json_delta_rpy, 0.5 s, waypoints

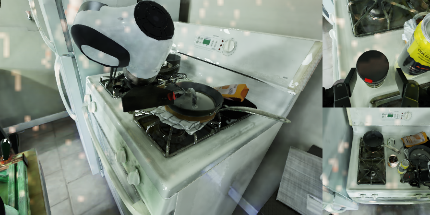R 468 92 84, 21 67 -71, 95 -31 0, 64. Camera 231 -365 341, 53 66 -53, 79 -61 4

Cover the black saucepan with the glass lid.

{"arm": {"position": {"x": -4.9, "y": -36.9, "z": 61.4}, "rotation": {"roll": -0.9, "pitch": -0.1, "yaw": -0.5}, "grip": 0.72}}
